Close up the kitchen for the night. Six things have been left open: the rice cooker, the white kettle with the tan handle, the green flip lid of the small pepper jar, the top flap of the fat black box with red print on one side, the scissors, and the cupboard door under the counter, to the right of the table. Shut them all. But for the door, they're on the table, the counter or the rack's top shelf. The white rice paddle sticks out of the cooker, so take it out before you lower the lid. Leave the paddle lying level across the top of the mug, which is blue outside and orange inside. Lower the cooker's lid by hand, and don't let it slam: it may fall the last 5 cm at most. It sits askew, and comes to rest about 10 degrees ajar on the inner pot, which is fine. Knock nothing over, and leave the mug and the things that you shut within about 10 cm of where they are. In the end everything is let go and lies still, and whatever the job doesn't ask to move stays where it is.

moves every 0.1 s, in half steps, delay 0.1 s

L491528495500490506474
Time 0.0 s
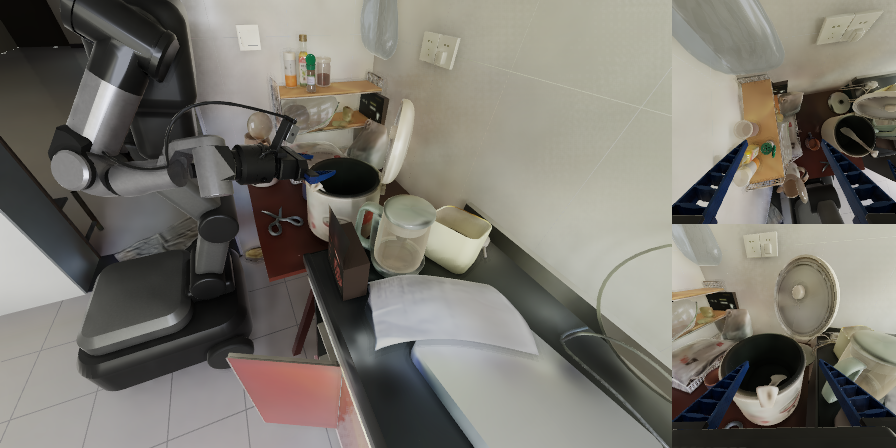C541 R494590414577526559561499421101e374576376 L490505552553584512522500402101e395465532

L483558489501480513474
L481558488503482514485
L480556490502482511473
L477562493500478511474
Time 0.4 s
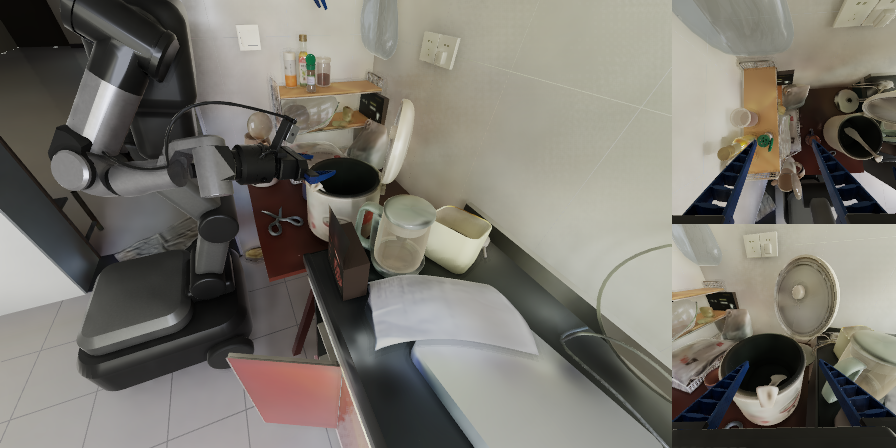C541 R494590414577526559561499421101e374576376 L487514550545587518534502406070e394464530

L474564494500480511485
L475564497501480509473e499500502
L475566499501478509475e502504505
L477564493499480508485
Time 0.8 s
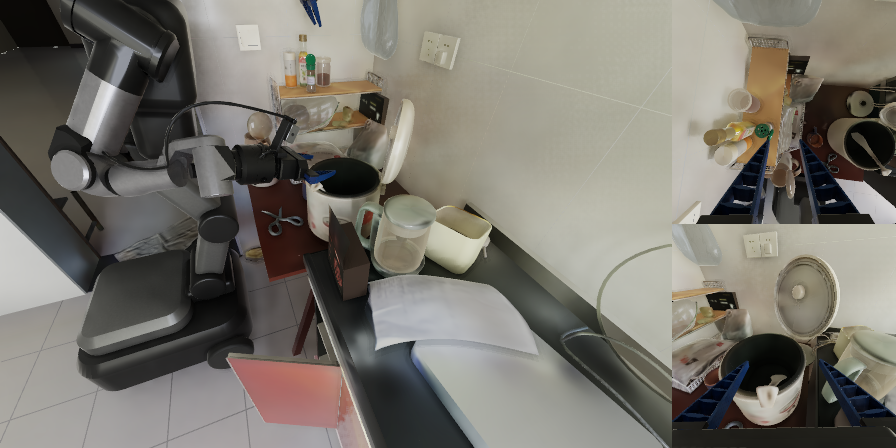C541 R494590414577526559561499421101e374576376 L483527550536590525549504413034e394463528

L484540496500488506500
L488534498500490504474
L488534498500488504474
L485536499500490506487e506510513
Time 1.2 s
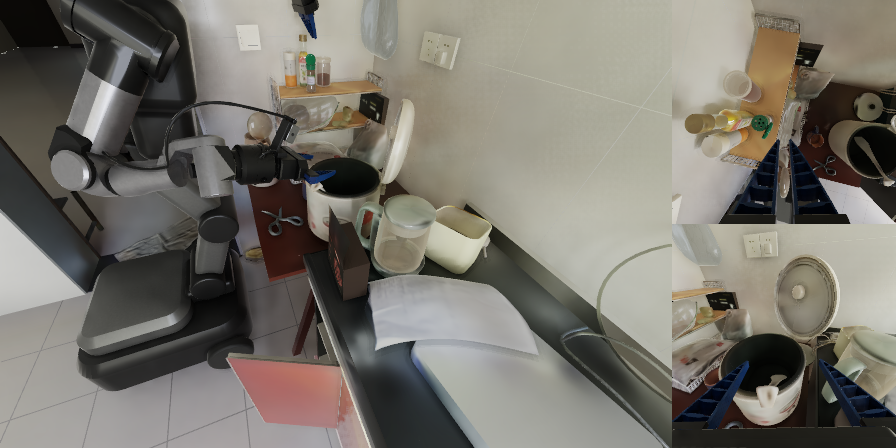C541 R494590414577526559561499421101e374576376 L480536549530591527557506418006e395464528

L489528500500492504500e505510519
L491524496499494504500
L493518495
L494516498499496502500
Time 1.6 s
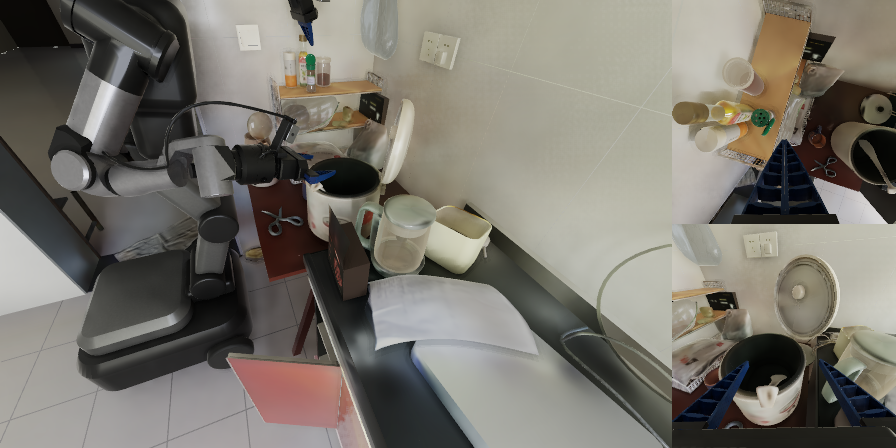C541 R494590414577526559561499421101e374576376 L478541549526592529562507422000e396465530

L496514499
L496514500499496502500
L496514500
L494514500501496503500
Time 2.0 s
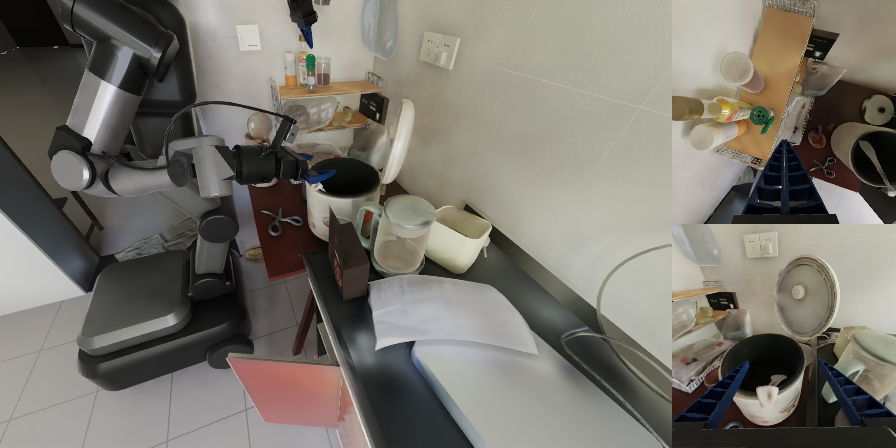C541 R494590414577526559561499421101e374576376 L477543548525592529564507423000e397465529

L496510499
L498506499e503506508
L499504502e500506511
hold
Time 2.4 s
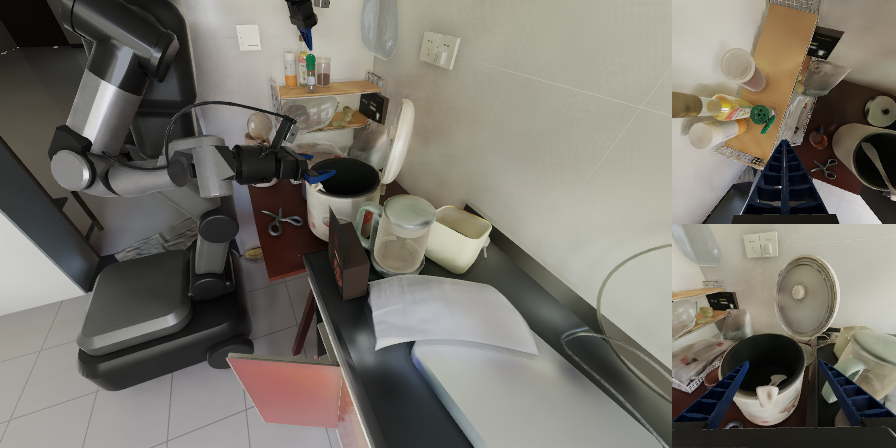C541 R494590414577526559561499421101e374576376 L476544548524592530565508424000e397465530

hold
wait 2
L497524507
L496548516
L493552525
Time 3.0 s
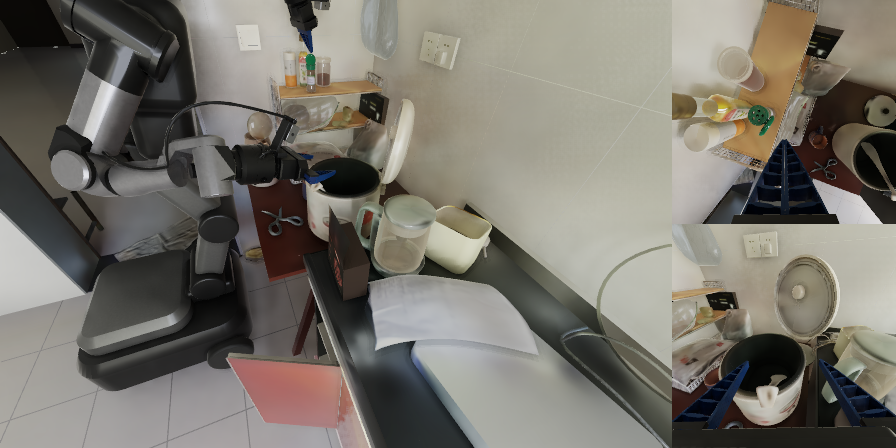C541 R494590414577526559561499421101e374576376 L477547549524592530564508424000e397466531

L495540530
L495514535
L495496536
L496488539
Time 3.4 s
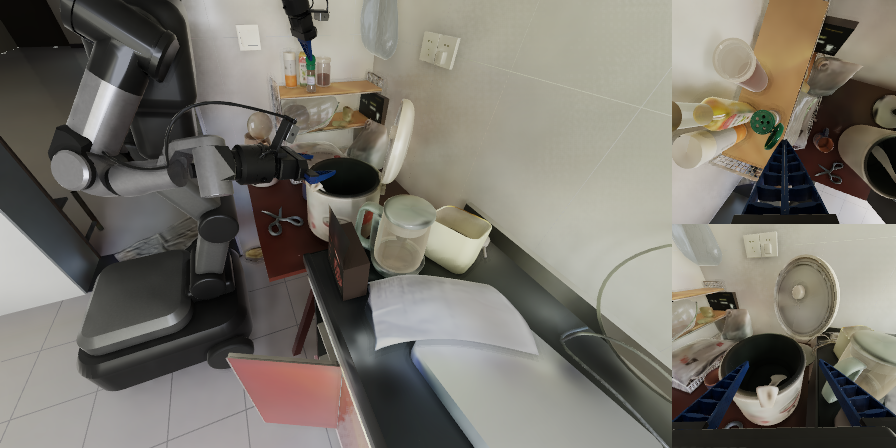C541 R494590414577526559561499421101e374576376 L475553554523593530564508424000e398468534

L496494539
L496504539
L496510539
L497520531
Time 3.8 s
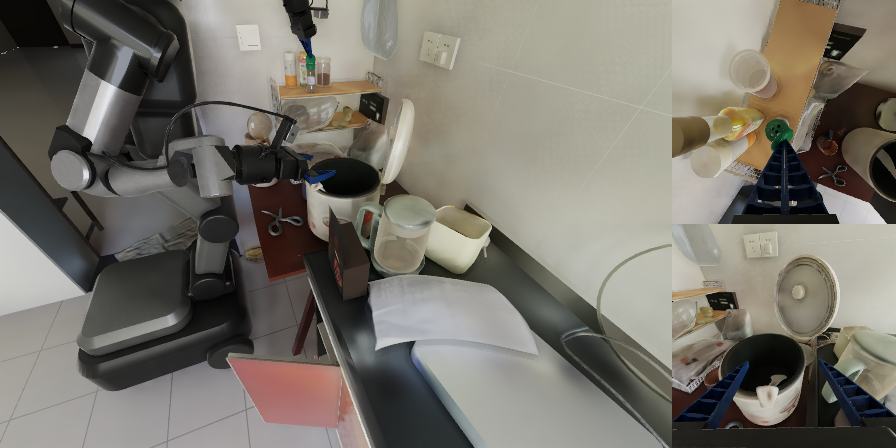C541 R494590414577526559561499421101e374576376 L475553561523593530564508424000e397469537

L498526521
L498526512
L498524506
L499514504
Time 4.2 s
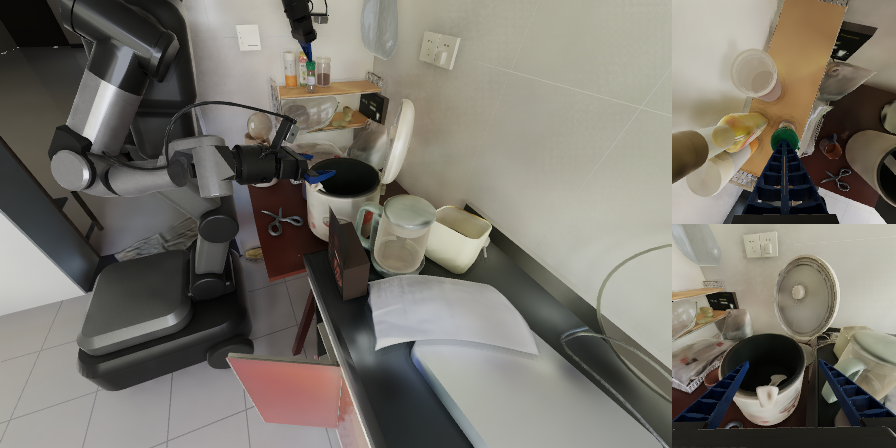C541 R494590414577526559561499421101e374576376 L475557565524593530565508424000e397471539

L497506501
L495466496499500502514
L497426492499500502511
L509410482499500497534
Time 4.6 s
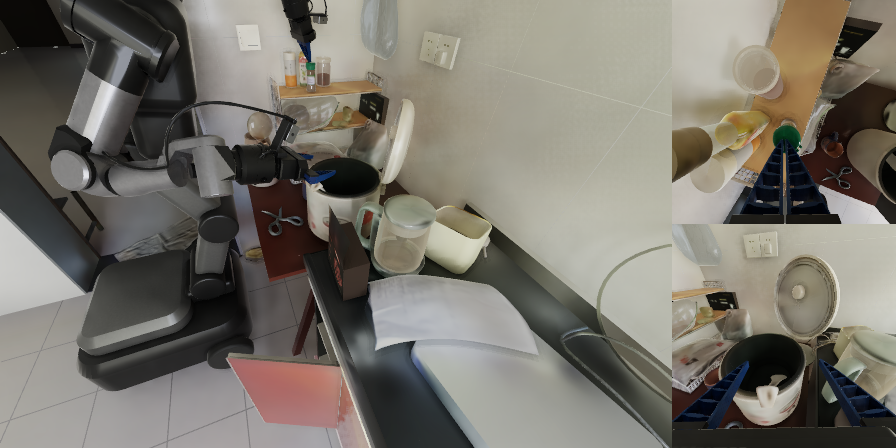C541 R494590414577526559561499421101e374576376 L473554565522593530565509424007e397470539

L510420474500500496526
L507430471501500498540
L510430469501500498529
L510430469501500498540
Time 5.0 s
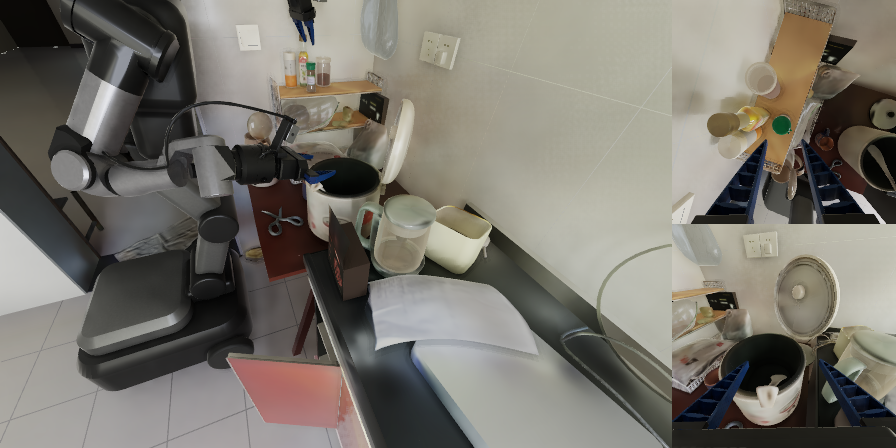C541 R494590414577526559561499421101e374576376 L474539560522593529565508425053e395467535

L508430469501502498529
L507456481501502498517
L505484493
hold
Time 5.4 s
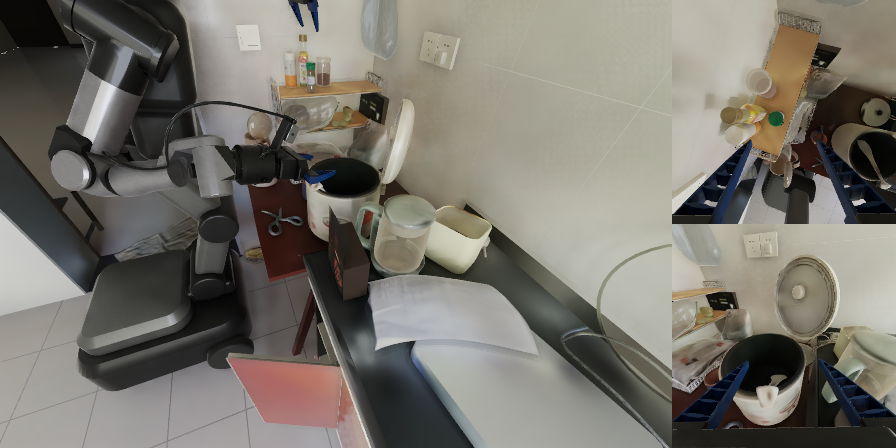C541 R494590414577526559561499421101e374576376 L475528556523593529565508424089e396465532

hold
R501500470496504509475
R500498440490508520475
R500496434487508518485e505462431
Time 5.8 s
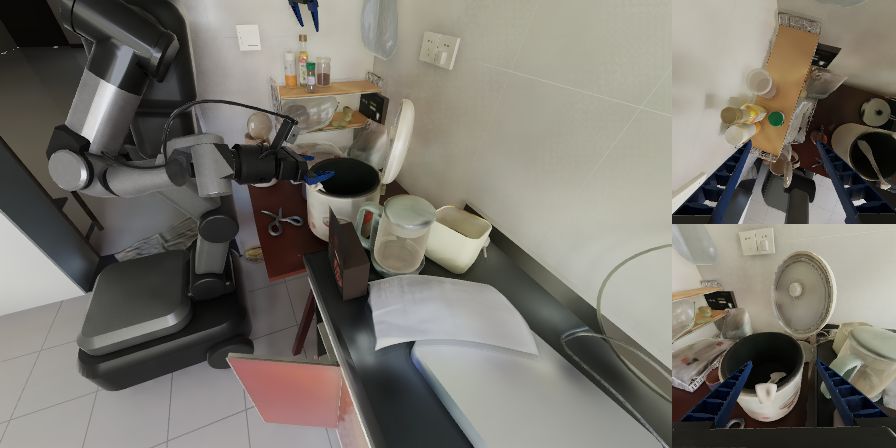C541 R494591411576531557559502419085e374575374 L475528556523593529565508424089e396465532

R499498435487510517473e505460436
R498506428488512521474
R498504444489510517485
R501502442489510517472
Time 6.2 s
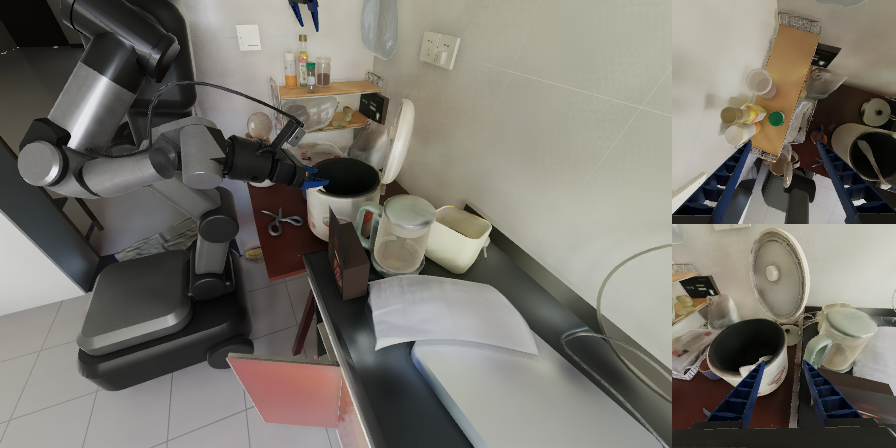C541 R494591397575546548552504415053e376568362 L475528556523593529565508424089e396465532

R497506435488514521474
R500504444490512515485
R499504448490510515477
R497508435490514522479
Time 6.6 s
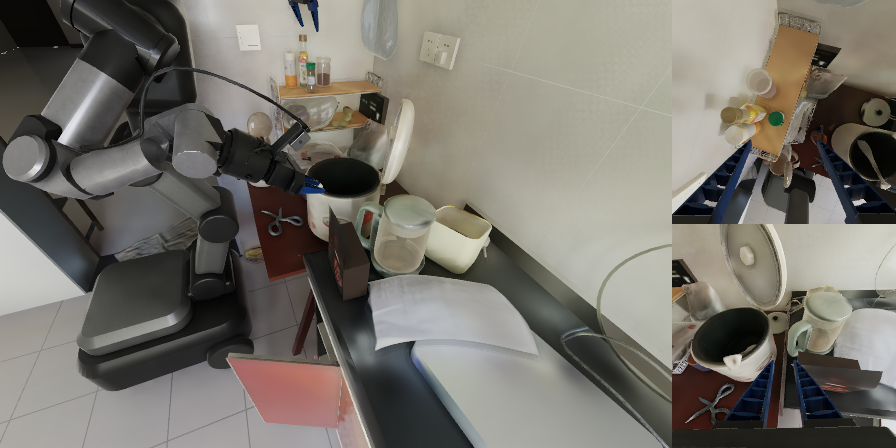C541 R493592386572558538544504410022e379564356 L475528555523593529565508424089e396465532

R499506446490512515489
R498506450490512515496
R492510448490512520500
R495506447489510517500
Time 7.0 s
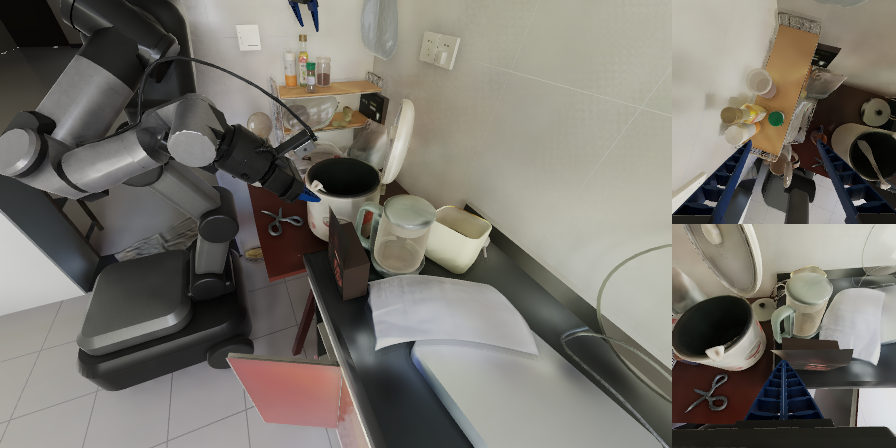C541 R492594375566569528535504407000e383560351 L475528555523593529565508424089e396465532

R497504469495506509500
R497504475495506507500
R495506474495506509500
R496504473495506509500
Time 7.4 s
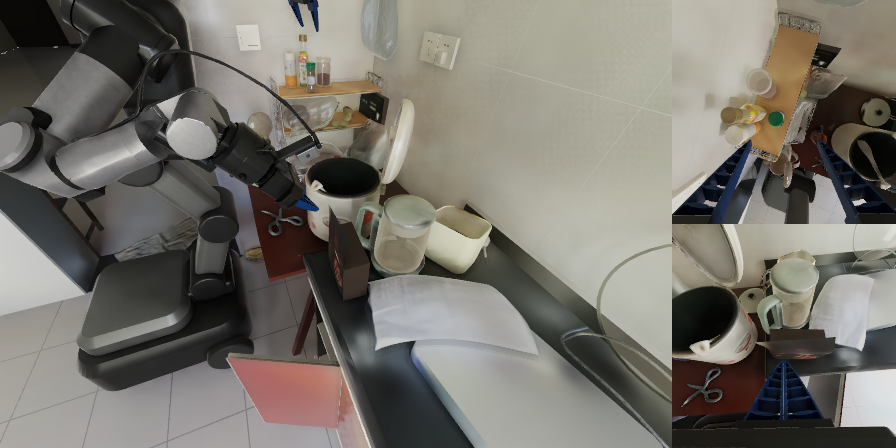C541 R491595369562575522530502405000e385557347 L475528555523593529565508424089e396465532

R496504477495504507500
R497504480496504505500
R498504484498504506500
R497502486e501476485
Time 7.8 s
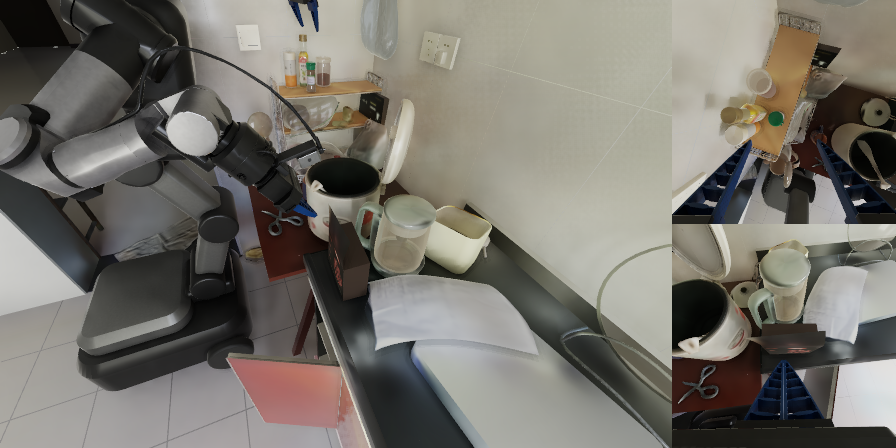C541 R491596365559579518527501404000e387555346 L475528555523593529565508424089e396465532

R497502486497502503500e499474485
R495504485496502505500
R496504488498502506500
R498502493
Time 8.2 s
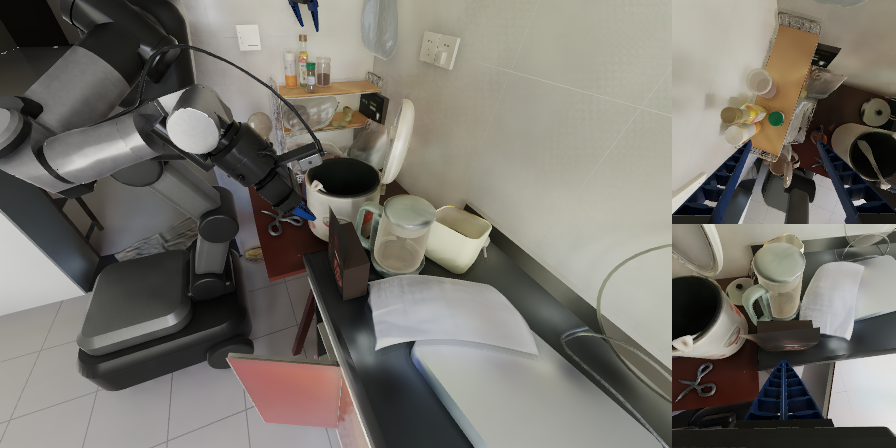C541 R490596362557580516526500403000e387551344 L475528555523593529565508424089e396465532

hold
hold
hold
R519522505
R541544511
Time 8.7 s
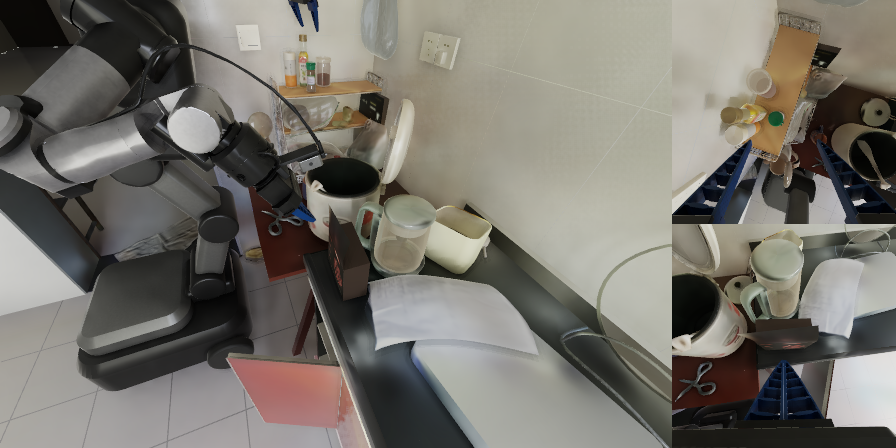C541 R491597361556581515525500403000e388551343 L475528555523593529565508424089e396465532

R529532513
R531526514
R544532515
R551528517
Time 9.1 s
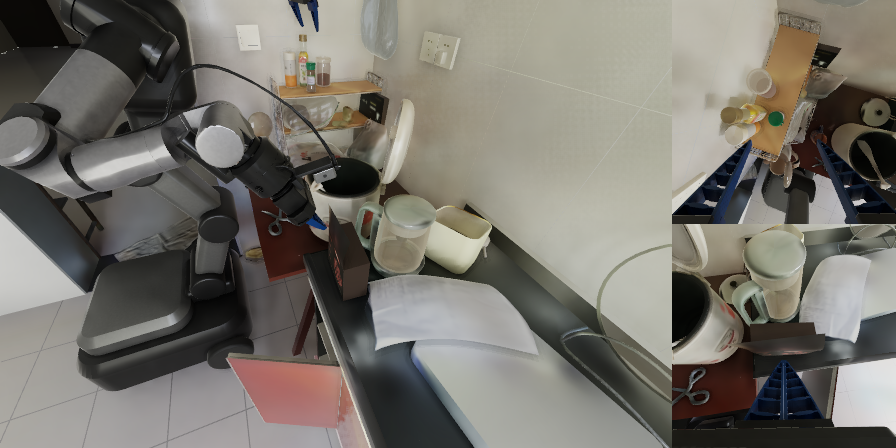C541 R497604363556581515525500403000e395554343 L475528555523593529565508424089e396465532

R549518517
R550516515
R547520516
R542526514
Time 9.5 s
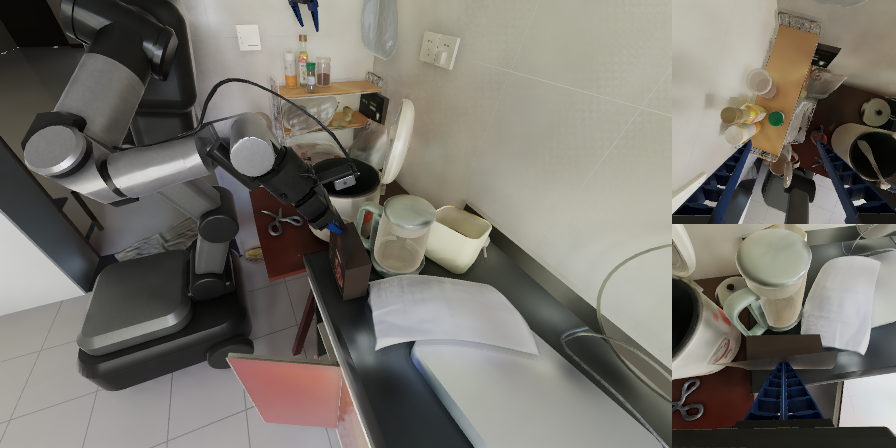C541 R507609366556581515525500403000e404557344 L475528555523593529565508424089e396465532

R535532514
R524536509
R514536508
R507532505
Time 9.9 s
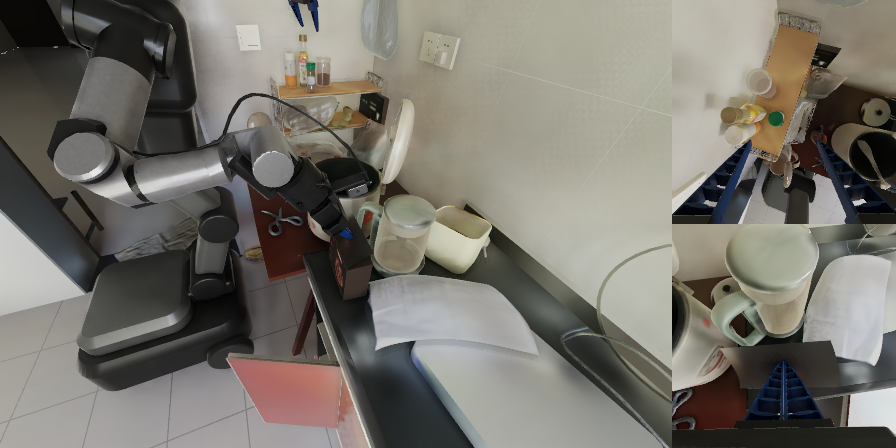C541 R513615367556581515525500403000e410559346 L475528555523593529565508424089e396465532

R503526503
R501514503
R499506502
R478478496
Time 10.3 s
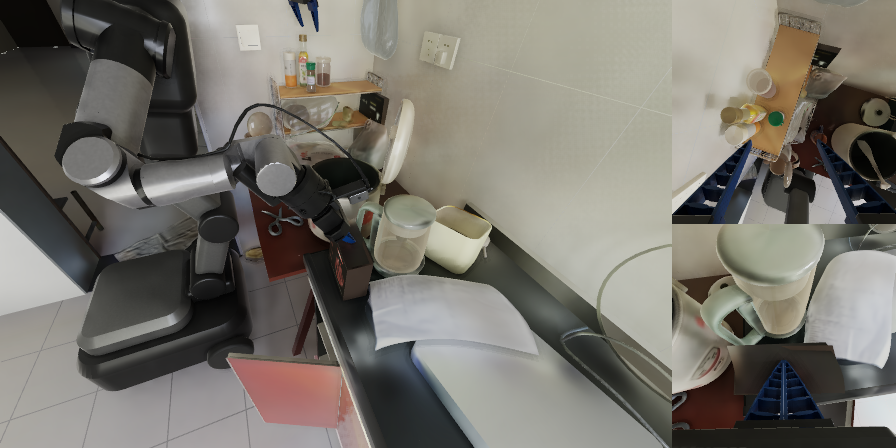C541 R514618368557581515525500403000e409561347 L475528555523593529565508424089e396465532

R459450491
R452432486
R453432484
R472460489
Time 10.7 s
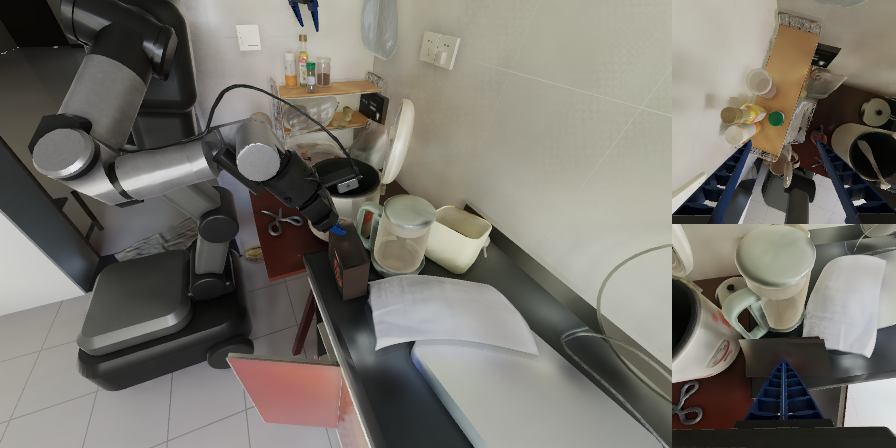C541 R506609367556581516526501403000e404557345 L475528555523593529565508424089e396465532

R491488495
R498500499
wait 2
R484518481501502498500
R470536461501504498500
